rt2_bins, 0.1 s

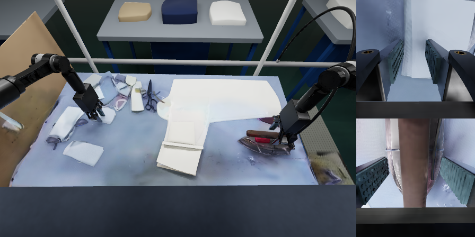R 463 -430 83, 0 0 -100, -99 11 0, 66. L 611 412 25, 0 -1 -100, 99 -14 1, 29. Base. Head 0 57. Camera 112 -1 771, 55 0 -84, 0 -100 -1

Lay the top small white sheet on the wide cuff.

0 128 128 128 128 128 128 53 128 128 126 128 128 128 169 128 128 128 128 128
